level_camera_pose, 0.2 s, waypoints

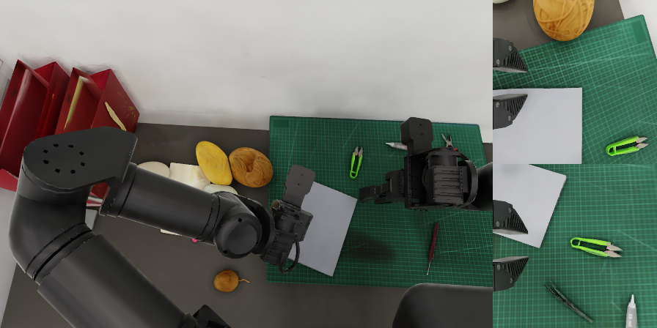R 306 775 174, -14 99 8, 99 15 -6, 30. L 112 803 149, 13 94 32, 92 0 -39, 29. Camera 856, 1 95 32, 100 -1 0
R576694294486599508599515494030 L528701287513594532592500461029

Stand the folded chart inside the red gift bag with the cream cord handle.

R581694294484598508599516496030 L529704287513594532592500461030
